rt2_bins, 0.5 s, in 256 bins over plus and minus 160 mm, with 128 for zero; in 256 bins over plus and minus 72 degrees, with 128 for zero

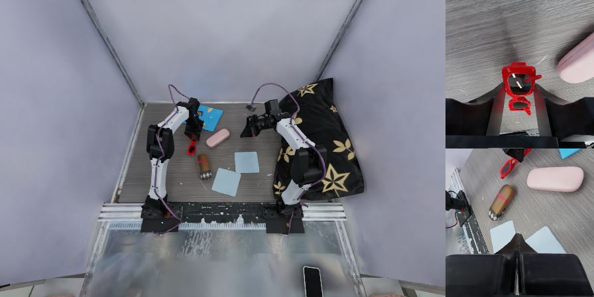R 346 -108 191, 17 84 -51, 71 -46 -53, 0. L 422 165 53, 10 -8 -99, -21 -98 6, 45. Camera -179 -15 954, 50 1 -87, 0 -100 -1

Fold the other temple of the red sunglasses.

0 128 127 128 128 128 128 255 125 130 112 129 130 127 170
